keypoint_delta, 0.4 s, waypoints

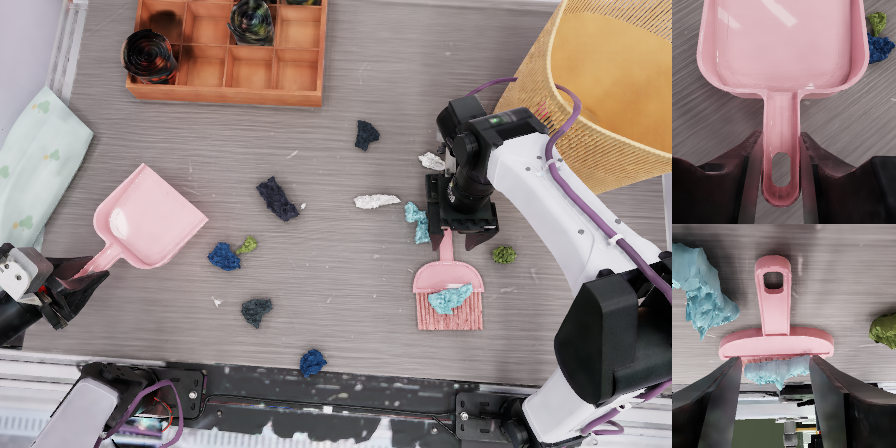R 191 704 101, -1 98 -22, 100 1 1, 50. L -359 639 52, 57 46 68, 76 0 -65, 25. Camera 751, 0 98 18, 100 0 0

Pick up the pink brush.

R500503501506499491497497491 L501499500479500517517500485
